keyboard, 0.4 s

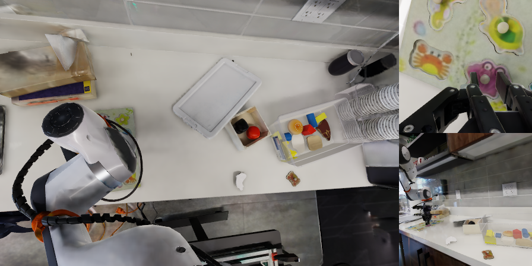R -157 671 29, 6 99 -15, -49 16 85, 27. Camera 700, 16 97 17, 99 -17 0

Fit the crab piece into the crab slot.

> a1 r9 w1 x1
